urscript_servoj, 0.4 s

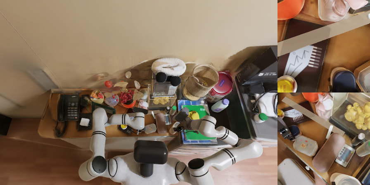R joints 36 53 -95 -127 -85 -92 199, 259 -209 181, 18 20 -96, 71 -70 -1, 46. L joints -72 -101 133 95 112 94 -258, 254 42 47, 3 0 -100, -19 -98 0, 44. Camera 23 34 1190, 42 2 -91, 5 -100 0
servoj([0.6215, 0.9303, -1.6578, -2.2150, -1.4791, -1.6052, 3.4680]) # right
rq_move(72) # right
servoj([-1.2546, -1.7563, 2.3155, 1.6602, 1.9567, 1.6402, -4.5052]) # left
rq_move(79) # left

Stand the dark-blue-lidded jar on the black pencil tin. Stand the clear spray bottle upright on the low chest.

servoj([0.7490, 0.8036, -1.5290, -2.1051, -1.2622, -1.7036, 3.4741]) # right
rq_move(108) # right
rq_move(117) # left
